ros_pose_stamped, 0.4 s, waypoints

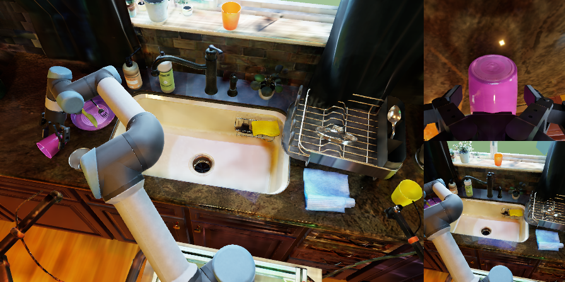R 374 752 44, -49 23 -84, -44 -90 0, 85. Camera -204 27 1118, 54 9 -84, 17 -99 0
pose: {position: {x: 0.3743, y: 0.7521, z: 0.0436}, orientation: {x: -0.935, y: 0.215, z: 0.275, w: 0.062}}
gripper: {position: 0.0849}

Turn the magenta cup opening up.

pose: {position: {x: 0.3610, y: 0.7584, z: 0.0752}, orientation: {x: -0.974, y: 0.226, z: 0.019, w: 0.003}}
gripper: {position: 0.0850}
